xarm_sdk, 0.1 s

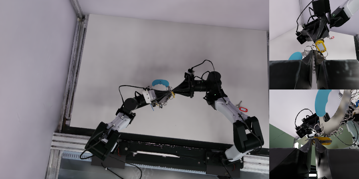R 303 5 223, -6 99 -9, -52 -10 -85, 3. L 287 50 216, 43 -88 19, -90 -43 3, 2. Camera 11 173 1369, 23 3 -97, 11 -99 0
right.set_servo_cartesian([302.9, 5.3, 223.0, -95.8, 31.2, 0.2])
right.set_gripper_position(28)
left.set_servo_cartesian([287.2, 50.0, 216.0, 8.2, -79.0, 107.7])
left.set_gripper_position(16)

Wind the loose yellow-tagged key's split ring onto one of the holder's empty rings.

right.set_servo_cartesian([298.1, -0.6, 219.5, -96.1, 31.4, -0.2])
right.set_gripper_position(0)
left.set_servo_cartesian([287.9, 50.7, 216.3, 8.0, -79.0, 108.1])
left.set_gripper_position(0)
